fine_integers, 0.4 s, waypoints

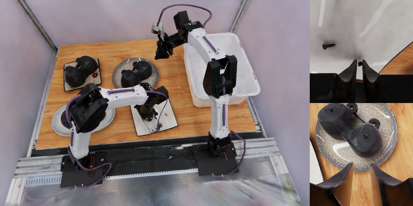R 465 -75 184, 14 83 -54, 98 -18 -2, 30. L 236 29 26, 10 15 -98, -44 89 9, 6. Camera -166 -18 847, 47 -3 -88, -8 -100 -1
46545,-7475,18428,-17809,-14711,-9520,2980,23620,2870,2591,-6711,29309,1830,598

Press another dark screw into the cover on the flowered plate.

46542,-7475,18422,-17810,-14711,-9518,2997,27386,6452,7694,-10635,28728,-1227,0
